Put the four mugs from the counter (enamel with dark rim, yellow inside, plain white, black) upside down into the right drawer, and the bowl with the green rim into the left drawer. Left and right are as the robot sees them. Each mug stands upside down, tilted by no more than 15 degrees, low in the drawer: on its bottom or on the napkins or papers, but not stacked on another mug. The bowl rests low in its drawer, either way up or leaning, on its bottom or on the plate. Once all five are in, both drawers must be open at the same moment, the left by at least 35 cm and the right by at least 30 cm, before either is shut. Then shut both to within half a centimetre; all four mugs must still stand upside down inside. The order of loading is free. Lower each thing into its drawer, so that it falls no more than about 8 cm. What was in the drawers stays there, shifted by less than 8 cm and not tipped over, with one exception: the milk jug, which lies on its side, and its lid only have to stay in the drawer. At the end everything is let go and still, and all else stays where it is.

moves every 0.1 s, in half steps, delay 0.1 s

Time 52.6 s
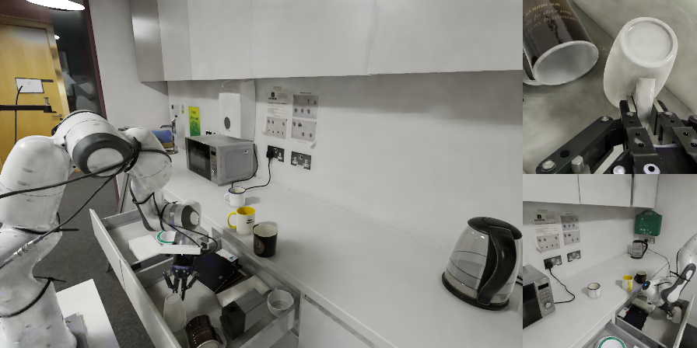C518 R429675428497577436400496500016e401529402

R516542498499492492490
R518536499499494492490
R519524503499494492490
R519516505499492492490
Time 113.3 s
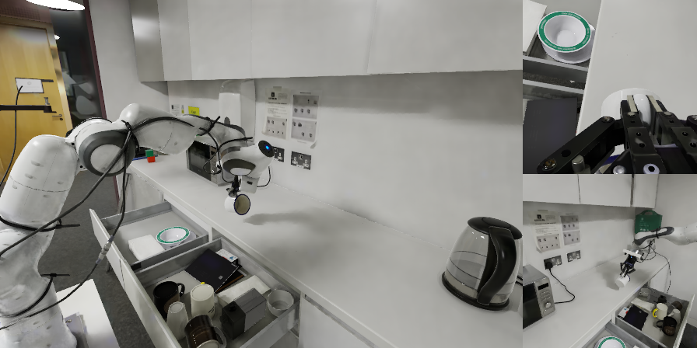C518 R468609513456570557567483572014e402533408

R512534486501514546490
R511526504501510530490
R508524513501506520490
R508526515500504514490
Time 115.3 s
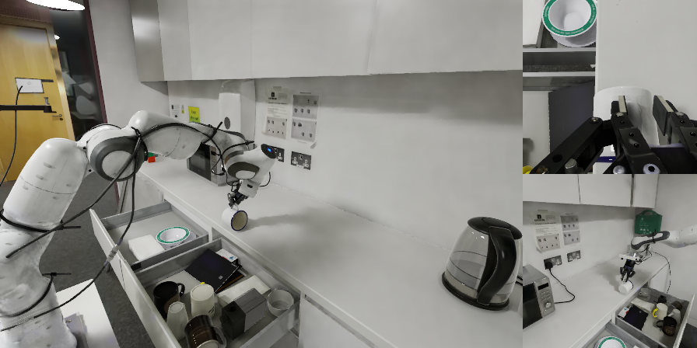C518 R470619511461582542574501567031e403536413

R506500475450502453500
R508500474450502453500
R508500474452500453500
R508498474452500453500
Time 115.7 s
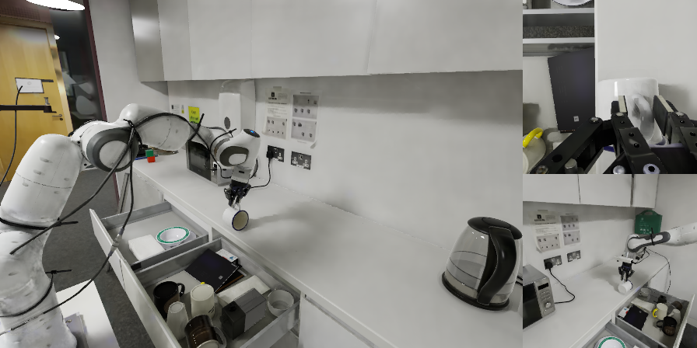C518 R471619511479596520574502567031e397533418

R509496476452500453500
R511494478452500453500
R511492480452500453500
R511488480453498455500
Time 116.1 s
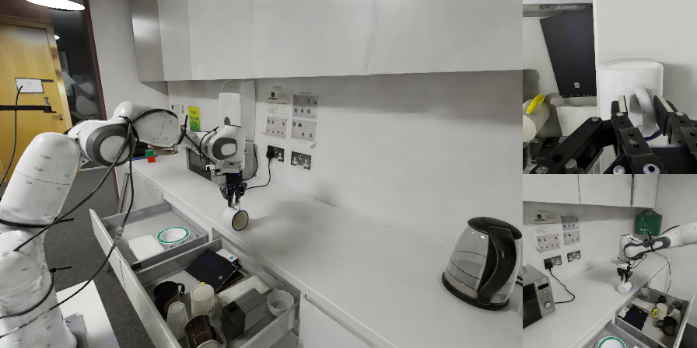C518 R471620509501600497575501566031e391533423

R513486480451498455500
R515486481451500455500
R518486485451500455500
R519486489451500455500
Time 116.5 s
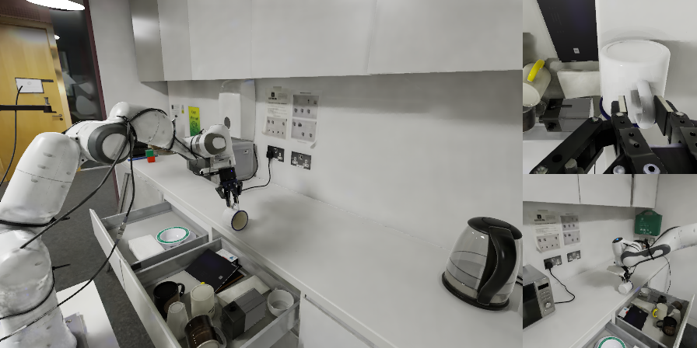C518 R471619507521594475575501566031e387534429

R519484491451498455500
R519482493451498455500
R519480495453498455500
R520480497455498456500
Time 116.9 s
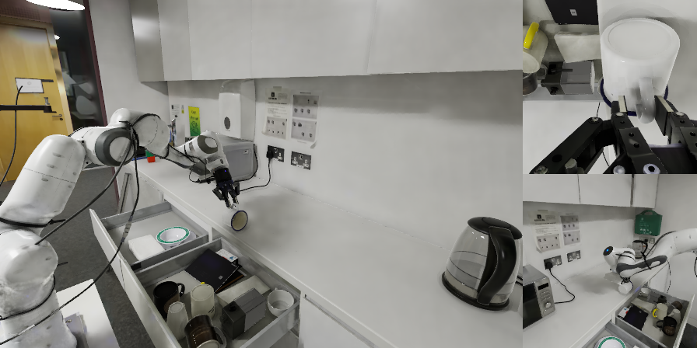C518 R471619506539580454575501566031e383539437

R520480497457498458500
R520480499460498462500
R518480499462500463500
R516482502467500469500
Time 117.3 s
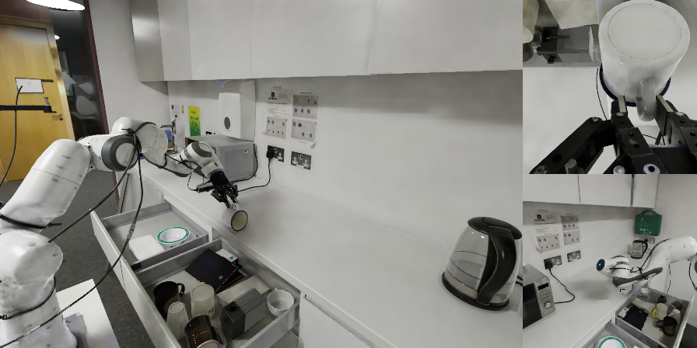C518 R472619505551562440575501566031e380546445

R514486502471498472500
R513490504479498479500
R513494504483498482500
R510496502488498488500
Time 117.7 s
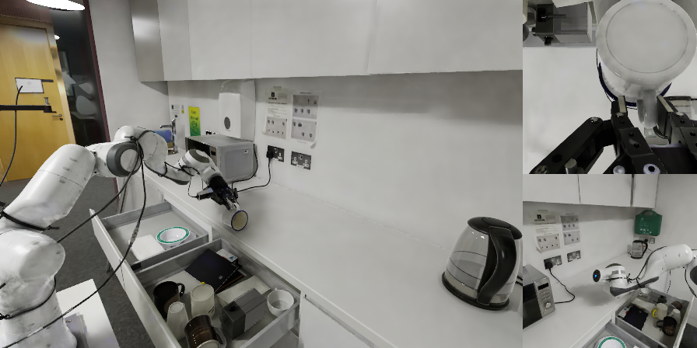C518 R472621505557549434576501566031e379553450

R510500502491498491500
R508500501493498493500
R506500501493498495500
R506500501493496495495
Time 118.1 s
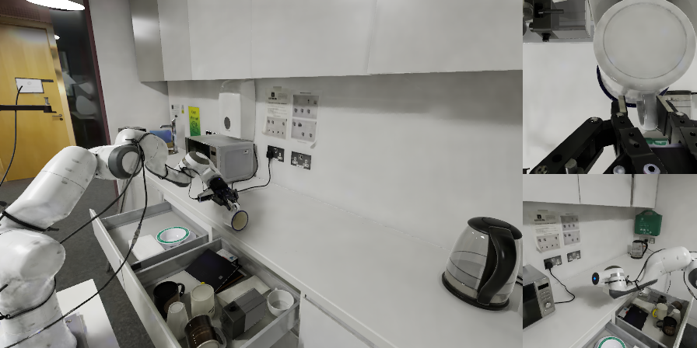C518 R473621505558546433576500565031e379555451

R506500501495496495495
R506500501495496495493
R506504501495496497500
R506504501495498497474
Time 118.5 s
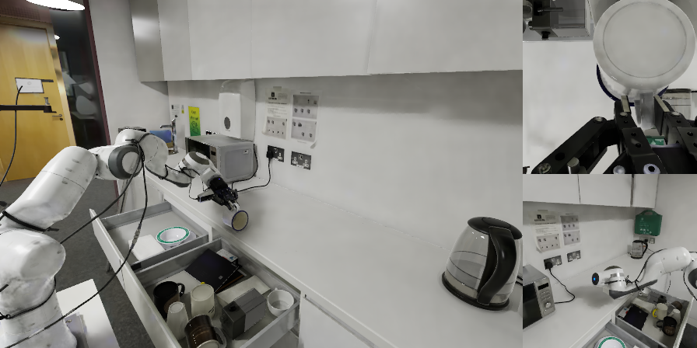C518 R473621505558545432576500565025e379556451

R504504501498498498477
R502506502498498500480
R502508502500498502487
R502508502500498502487
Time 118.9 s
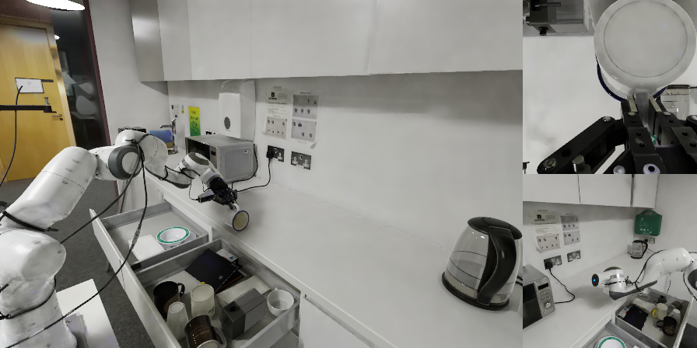C518 R474620505559543432575500566014e378556452

R502508502500498502487
R502508502
R502508502
R502508502
R502508502
R502476502
R502446502
R502446502
R500448502
R500454498
R497458496
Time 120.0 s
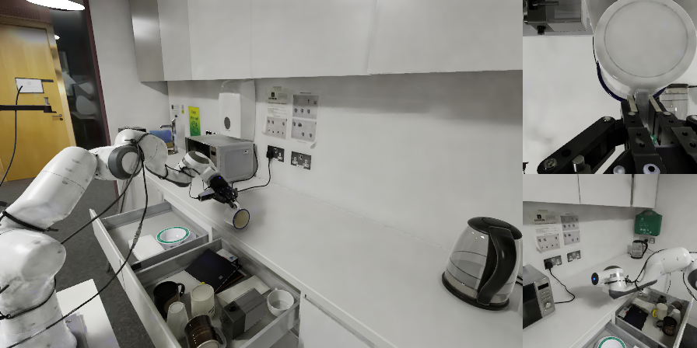C518 R474618506560543433575500566013e378556452

R497464494
R495474495
R495488495
R497500496
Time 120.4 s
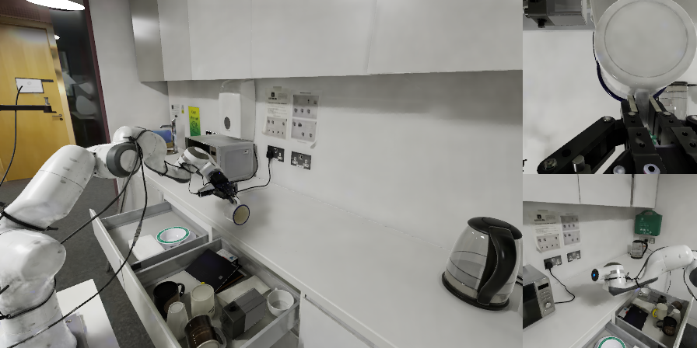C518 R474613506560544433575500566013e378554451

R497506496
R499508496
R499506496
hold
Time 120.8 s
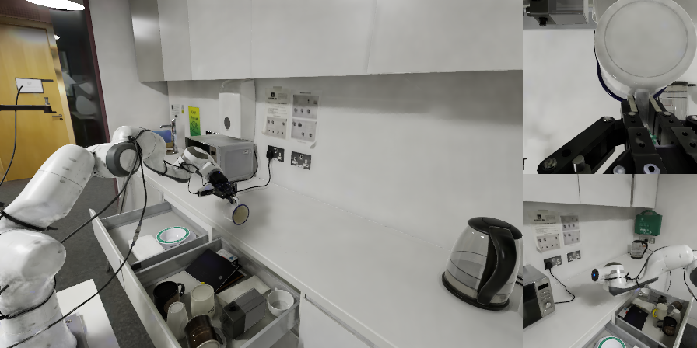C518 R474613505559543432575501566013e378554451

hold
hold
hold
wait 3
R471494484499494531490
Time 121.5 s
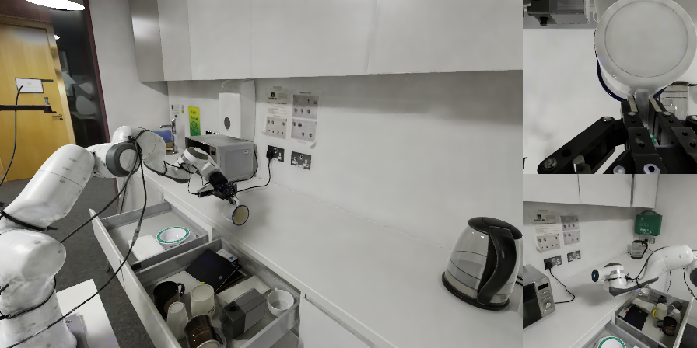C518 R474614505559543432575501566013e378553450

R440488467498486563490
R412490451498478591490
R396490441502474607490
R393504437507466612490
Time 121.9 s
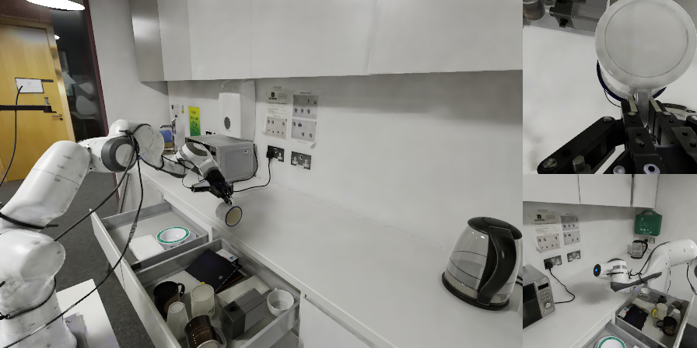C518 R467613502551554433568522570013e377546446

R393520437511462614490
R396546441515456611490
R398564445519454608490
R401574448526450605490
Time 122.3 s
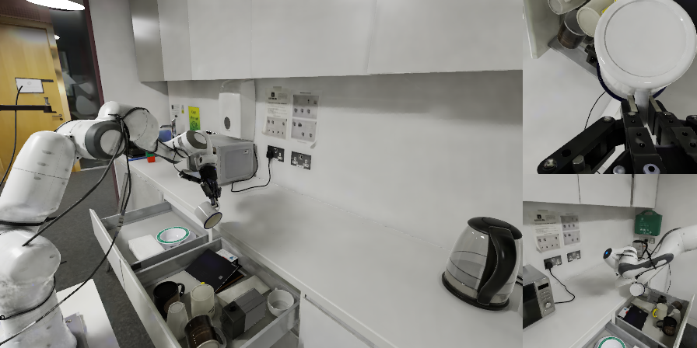C518 R452614493525577441534550580013e378533433

R404576452530450603490
R406576456535450596490
R409574459540452589490
R416580466540458579490
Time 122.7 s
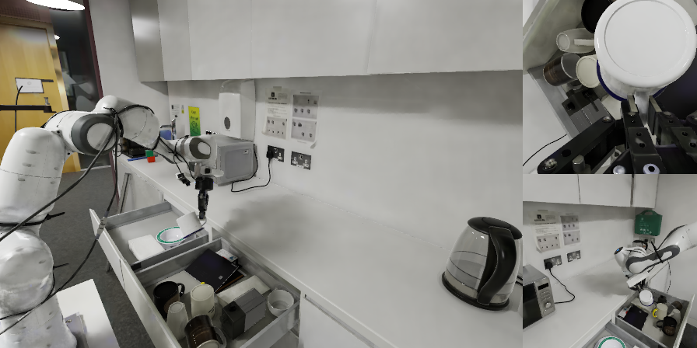C518 R439626484495588452488547588013e380527423

R420584470541464569490
R432594476537470557490
R439602483536476547490
R446610490530482538490
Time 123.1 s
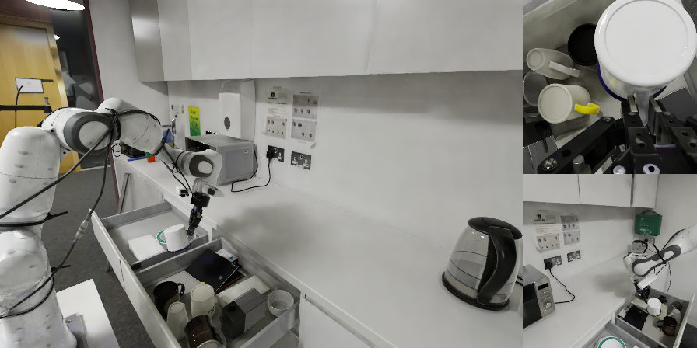C518 R428640477473589463459524588013e382525418

R453618495527486530490
R460626500524490525490
R464632503522492523490
R473624510517496520490
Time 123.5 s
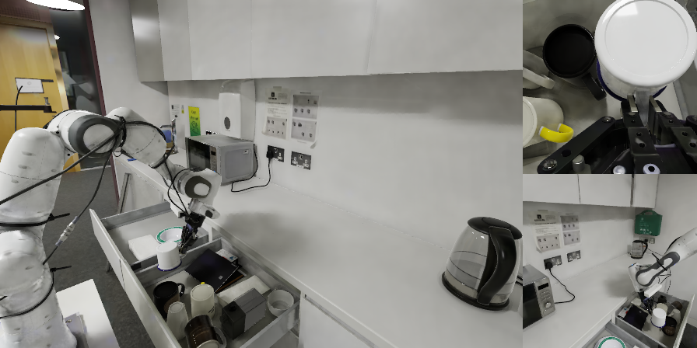C518 R420658473464587467448510585013e385527419

R484616515514500514490
R493596521514504510490
R498580525511504508490
R500562526511506506490
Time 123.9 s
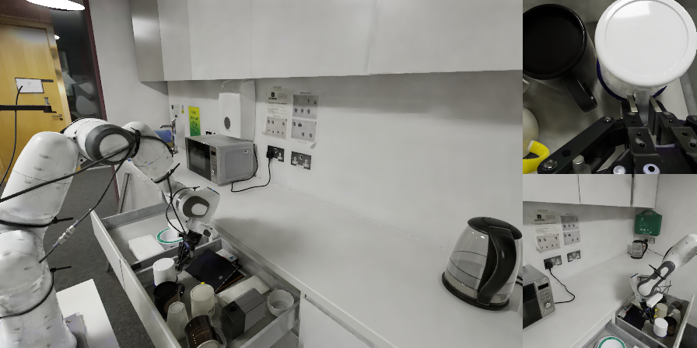C518 R416675470460586469445505584013e390532423

R502552528511506504490
R505544530509506505490
R504538528509506505490
R506528527509506505490
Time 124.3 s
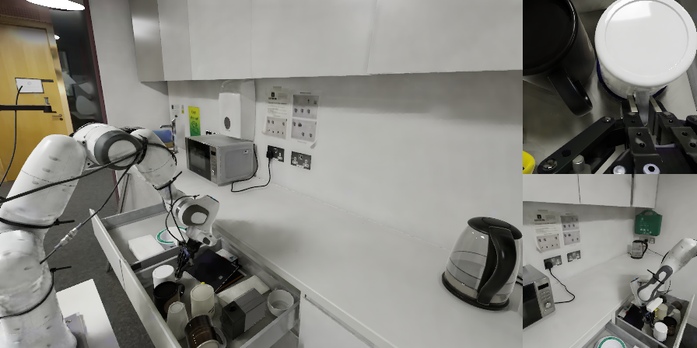C518 R415682470460586469445505584013e393536426

R509518529509506505490
R509510531509506505490
R511506531509506505490
R511504531509506505490
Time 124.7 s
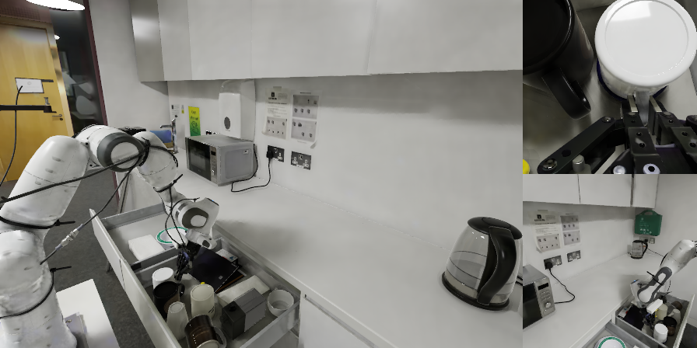C518 R415685469460586469446505584013e394537426

R511504531509506505490
R510506527509504503490
R507506519507502503490
R504506512
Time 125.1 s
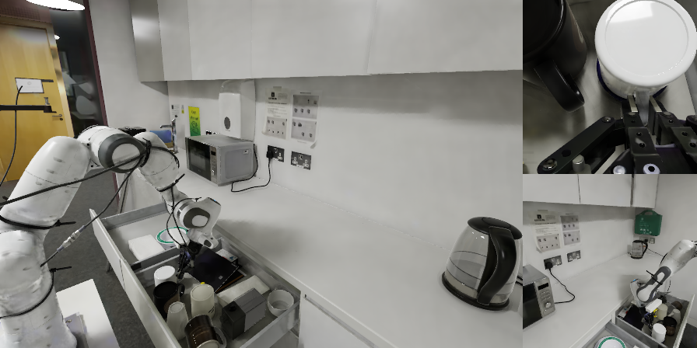C518 R416685472458587473447501585013e395538426

R499504504
R498502502
hold
hold
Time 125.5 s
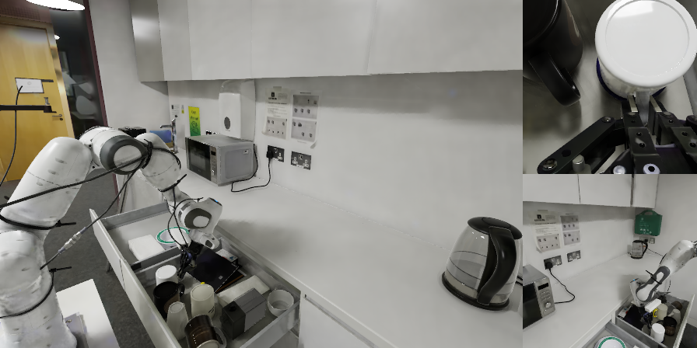C518 R417685474458587474447500585013e396539426

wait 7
R498500498498500500525
R498500498498500500525
R498500498498500500524
R500496498498500500516
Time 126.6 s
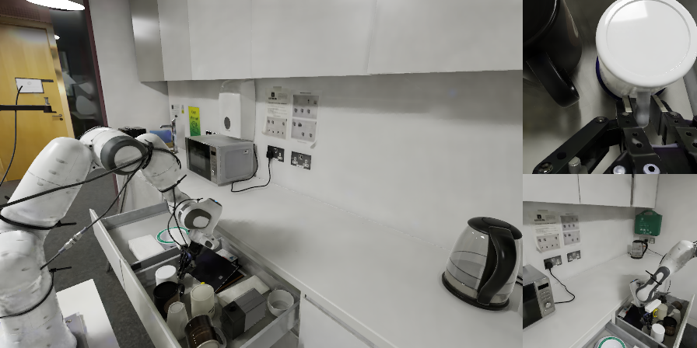C518 R416686473457586474447500585027e396539426

R513452506500500498507
R524412514
R520360511
R511324504
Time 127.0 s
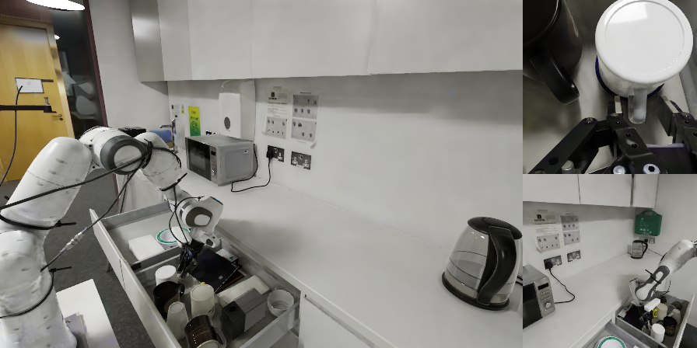C518 R417682475457586473447500585038e395537426

R474328490502498486500
R440346479504494475500
R386392459506490461500
R345428441504484449500
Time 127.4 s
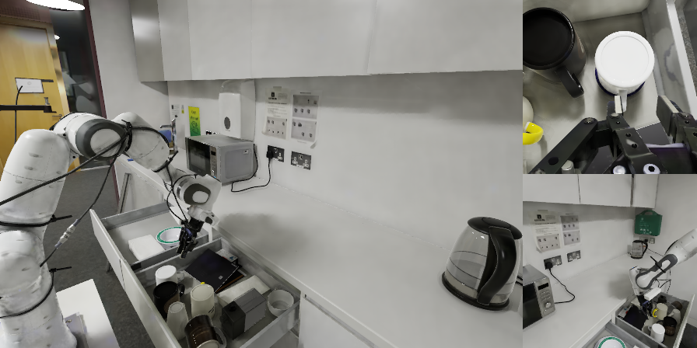C518 R416660478462589474445500583038e384526418

R325458430506480434505
R320470420507478428505
R323472416509476424506
R333470416509476424500
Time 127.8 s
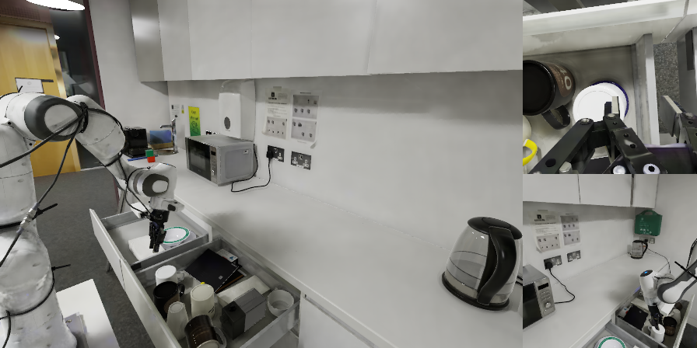C518 R389654474488595473438514577044e363515406

R352476422509478426500
R368484431509478430500
R409520449510484444500
R444552464509488456500
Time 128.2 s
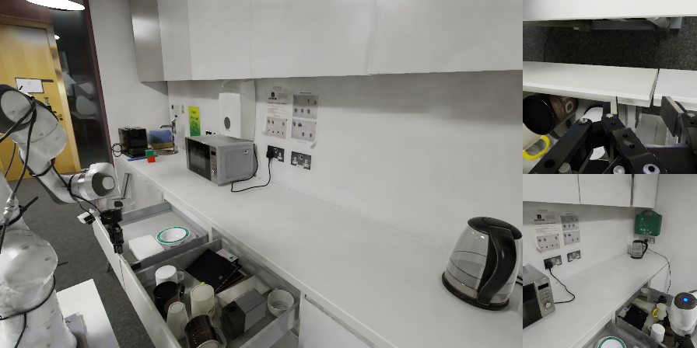C518 R361652465522594474436534569046e344511393

R487582482508494474500
R507604495506498487500
R522588509
R525568520
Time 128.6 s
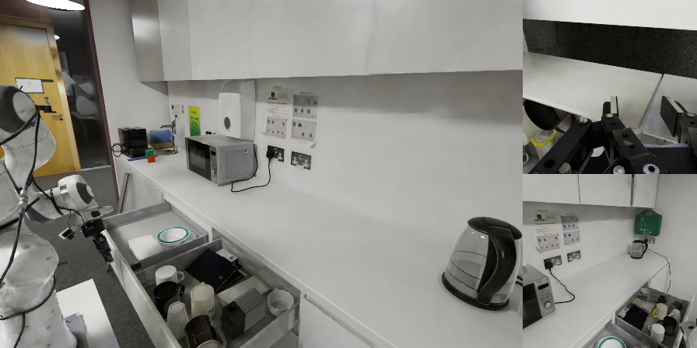C518 R357660461540590480439542567046e344512396

R527540530505502503500
R532520540506500501500
R537510541508498499500
R541508540510498498500
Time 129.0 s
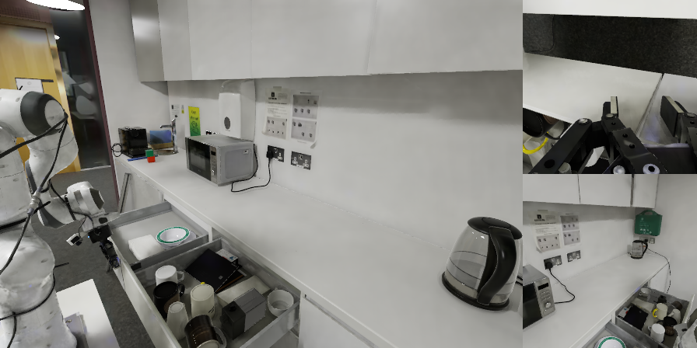C518 R360666464538590479439541568046e351514406

R550508549512496498500
R566506561516496496500
R592504585519494495500
R615502604523494494500
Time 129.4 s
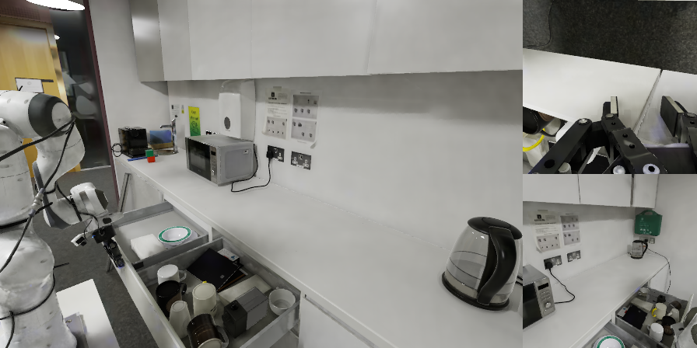C518 R364668467539590482438540568046e354515409

R638502624527494492500
R653502638529492491500
R662502645529492490500
R663502649528492488500
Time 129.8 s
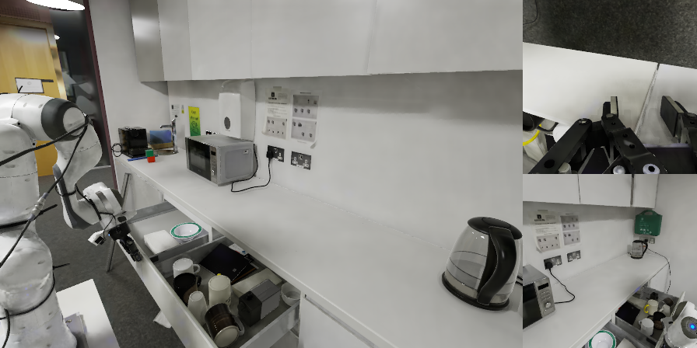C518 R377669479543590492437536569046e361517414

R662500647528490482500
R658498644527490480500
R653498640527490478500
R651496637527490476500
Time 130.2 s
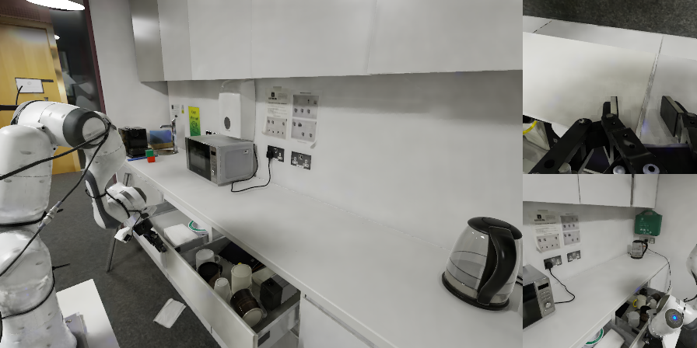C518 R397669497550587505437533570046e371522421

R639496628525490478500
R630494620523490478500
R616494608519492481500
R604494595518492483500
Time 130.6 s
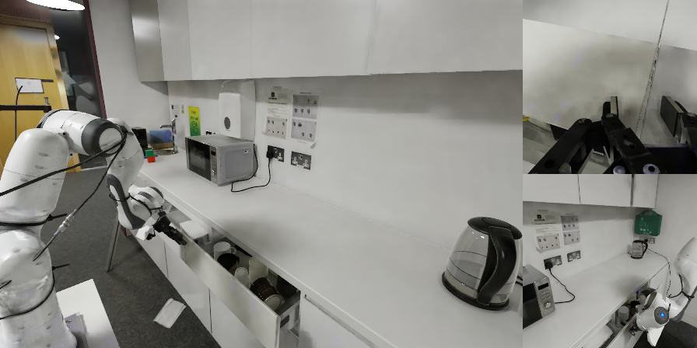C518 R414669512557581515437532571046e378529427

R588492584514494486500
R576492573512494488500
R564492561511496490500
R555492552509496491500
